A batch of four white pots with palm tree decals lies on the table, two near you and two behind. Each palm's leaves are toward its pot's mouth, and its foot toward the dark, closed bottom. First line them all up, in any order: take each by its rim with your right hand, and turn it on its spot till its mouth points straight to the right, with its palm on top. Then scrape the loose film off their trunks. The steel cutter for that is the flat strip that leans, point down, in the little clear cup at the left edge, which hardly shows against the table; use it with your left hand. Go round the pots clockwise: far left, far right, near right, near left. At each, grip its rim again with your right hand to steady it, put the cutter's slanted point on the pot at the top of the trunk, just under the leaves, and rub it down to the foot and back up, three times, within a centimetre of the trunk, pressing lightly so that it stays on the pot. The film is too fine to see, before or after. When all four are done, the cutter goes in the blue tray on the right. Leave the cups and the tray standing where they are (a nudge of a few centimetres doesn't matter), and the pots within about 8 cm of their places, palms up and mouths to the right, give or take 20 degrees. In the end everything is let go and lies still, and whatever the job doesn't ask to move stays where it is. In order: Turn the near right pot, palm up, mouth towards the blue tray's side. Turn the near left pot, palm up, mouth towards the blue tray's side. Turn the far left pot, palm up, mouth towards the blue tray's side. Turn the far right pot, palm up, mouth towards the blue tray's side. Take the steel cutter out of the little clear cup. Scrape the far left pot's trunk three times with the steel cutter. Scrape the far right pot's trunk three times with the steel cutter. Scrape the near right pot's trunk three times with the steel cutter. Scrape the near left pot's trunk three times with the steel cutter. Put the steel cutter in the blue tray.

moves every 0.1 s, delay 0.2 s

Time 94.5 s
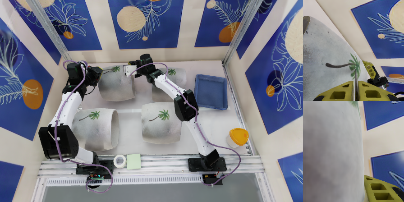C560 R458697432425533557505417555011 L426676405533543584543414527003

L495473510512498501498
L495473510512498501498
L496473510512498501498
L497475509511498501498
L497478507510499501498
L498481505508499501498
L499485503506499500498
L500489502503500500498
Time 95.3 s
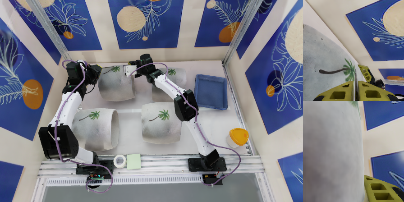C560 R458697432425533557505417555011 L426672407531537587544413521003

L500494501
L500497500
L501498500
L500498500
hold
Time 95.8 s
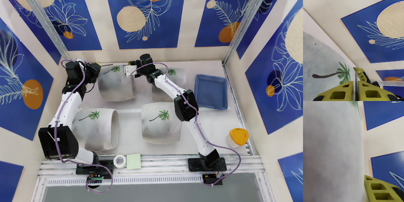C560 R458697432425533557505417555011 L426670407531534589544412519003

hold
L501503499
L501503499
L500503499
L500503499
L500504499
L500504499
L500503499
L500503500
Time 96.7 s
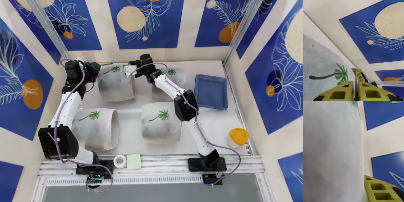C560 R458697432425533557505417555011 L426669408531534589545412518003

L500502500
hold
hold
hold
hold
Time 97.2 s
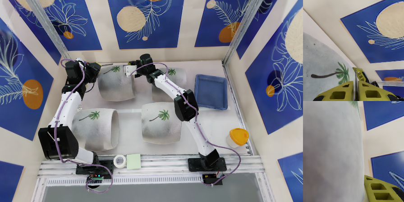C560 R458697432425533557505417555011 L426670407531535589544412519003

R500501500500500500540
R500501499499500500540
R503502503500503499535
R509502509501506499513
R511502511501506498507
R511502511501506498500
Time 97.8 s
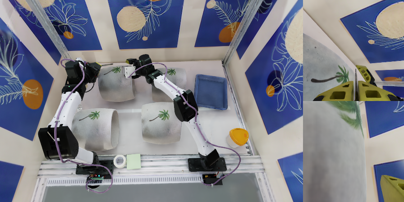C560 R455696429421533552503418557063 L426669407531535589544412519003

R511502510501506498500
R510502510501506498500
R517492506503505499500
R524481500504503500500
R531477488502502499500
R539461483502502500500
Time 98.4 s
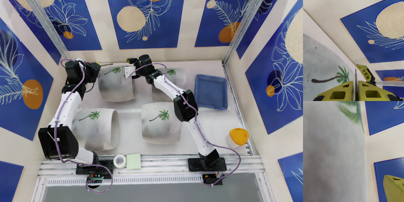C560 R457701428423536553502419559063 L426669407531535589544412519003

R536442487506503502500 L508499501
R528430492509503503500 L517498501500501500498
R522430495509503503500 L524496501499502500498
R521440492506502501500 L535496501498503500498
R523448491503502500500 L540496502497503500498
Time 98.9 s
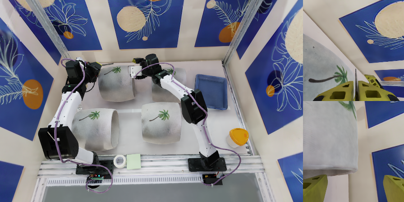C560 R467688424425534556506418557063 L429668408532534588544412518003

R524450492502502499500 L541500502496503500498
R532453494502502499500 L541506503495502501498
R539456494502502499500 L541512503494501501498
R544461494501502498500 L539513503494501502498
R548469494 L540512503494501502498
